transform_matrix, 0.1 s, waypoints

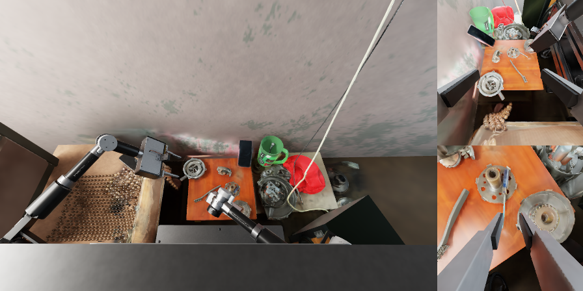R 394 -48 71, 35 -24 -91, -55 -84 1, 21. L 496 188 266, 1 -71 -70, -100 -1 0, 82. Base. Camera 146 0 1011, 52 1 -85, 0 -100 -1
right matrix: 0.762 -0.547 0.346 0.394 -0.494 -0.837 -0.236 -0.048 0.418 0.009 -0.908 0.071; gripper: 0.021
left matrix: 0.006 -1.000 0.011 0.496 -0.703 -0.011 -0.711 0.188 0.711 -0.003 -0.703 0.266; gripper: 0.082
base: 0.000 0.000 0.000

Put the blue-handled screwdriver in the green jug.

right matrix: 0.751 -0.566 0.340 0.394 -0.512 -0.824 -0.242 -0.043 0.417 0.008 -0.909 0.067; gripper: 0.022
left matrix: 0.009 -1.000 0.012 0.496 -0.705 -0.015 -0.709 0.188 0.709 -0.002 -0.705 0.265
base: 0.000 0.000 -0.001
